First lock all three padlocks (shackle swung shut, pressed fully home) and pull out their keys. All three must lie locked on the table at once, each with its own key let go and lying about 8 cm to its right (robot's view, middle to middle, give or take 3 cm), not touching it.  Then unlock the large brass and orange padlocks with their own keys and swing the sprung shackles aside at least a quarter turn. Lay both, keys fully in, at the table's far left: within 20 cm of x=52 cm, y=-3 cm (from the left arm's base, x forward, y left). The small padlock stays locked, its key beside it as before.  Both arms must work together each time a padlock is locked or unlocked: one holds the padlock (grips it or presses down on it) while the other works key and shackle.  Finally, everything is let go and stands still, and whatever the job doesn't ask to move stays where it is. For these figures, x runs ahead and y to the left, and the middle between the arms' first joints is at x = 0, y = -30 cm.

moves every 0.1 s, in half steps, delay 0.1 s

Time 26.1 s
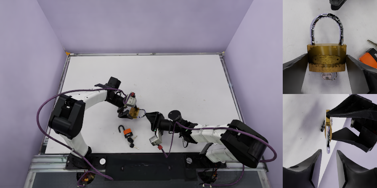C559 R506711341411538526464407512029 L492719351580557480475501403067

R492514486493492492500 L478502504495484504490
R455536490489490484500 L448508507495470510490
R432544495488488481500 L419512508494458514490
R416522504493488485500 L400512507495450518490
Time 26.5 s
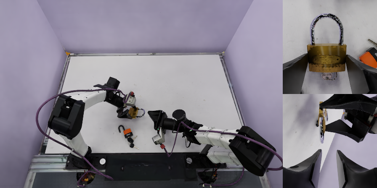C559 R507709341411537526465407512029 L488720351580558484482498402067

R416506511497492490500 L401504511498450520490
R416506513499494490500 L403506512498450520490
R417514510497494489500 L403510510496452520490
R417516510496494487500 L400516507496450522490
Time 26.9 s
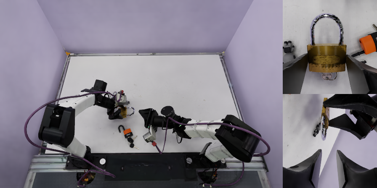C559 R495709344411540523462408511029 L473721353576565502507495400067

R419518510495494485500 L399518505494450523490
R419522508493494485500 L398518501494450523490
R420526505493494483471 L399518503494450523490
R420530503493494483471 L397520504494450523490
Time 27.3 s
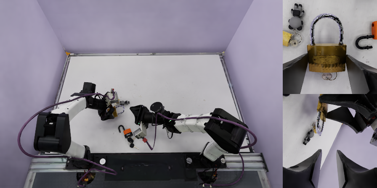C559 R484707347411541521460409509024 L458723354567572518531494405067

R421532503493494483480 L396520502494450523490
R419530501493494483500 L396520502495448525490
R421532501493494483500 L396520502495448525490
R418532499494494481500 L394520502495448525490
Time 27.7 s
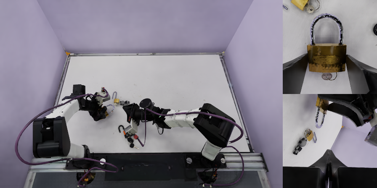C559 R472707350412544520457410509000 L443725355554579530554495416067

R420534499494492481500 L417528508496458522490
R420536499494492481500 L438536510499468517490
R422538498494492481500 L468538512500480513490
R422540496494492481500 L484542509500488508490
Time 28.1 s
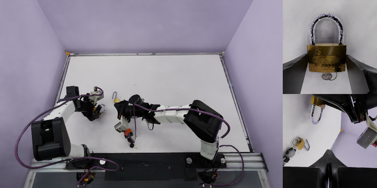C559 R461706354413546518455411509000 L432728356541584537569498427067

R421540492494492479500 L488532510500490506490
R421540492494492479500 L492522509502494506490
R443542486494492481500 L492516509504496505490
R469544480495494483500 L492516507504496505490
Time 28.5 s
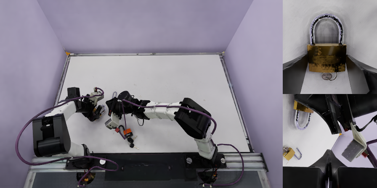C559 R449706357414548516453412509000 L431732357539584537571498430067

R490548474495494483500 L492518502502496506490
R491544476496494487500 L494520500500498506490
R489540476498494488500 L493518498500498506523
R489536476498494488500 L493514498500498506523
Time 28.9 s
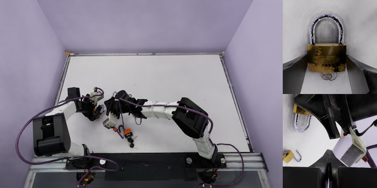C559 R448707357415551516450414510000 L431732357538584538572499430067

R489534478499494490500 L493512498502498506522
R492520486498496492500 L494514493
R494504495 L495514491497498505500
R497494505 L497514489495498504500
